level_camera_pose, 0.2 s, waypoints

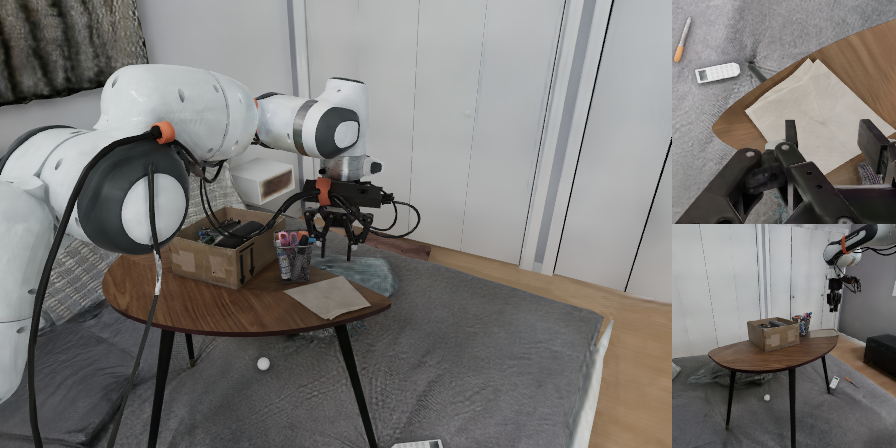R -2 442 846, -6 100 -2, -99 -6 13, 50. Camera 584, 0 40 91, 100 1 0
R499610462494600498401494513050

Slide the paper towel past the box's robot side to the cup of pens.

R500610462494600498401495513050
